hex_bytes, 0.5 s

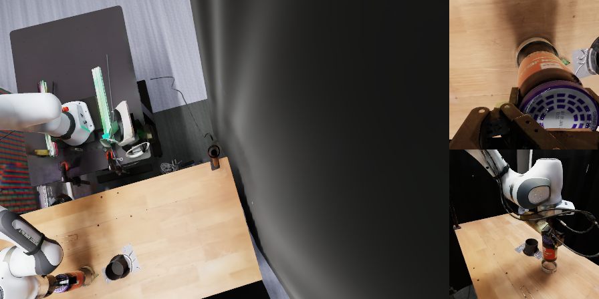R -634 1096 -338, 2 98 -19, 98 2 19, 72. Camera 1256, 0 98 18, 100 0 0

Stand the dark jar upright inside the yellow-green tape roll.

8267DD8C07FD7F4803A4D
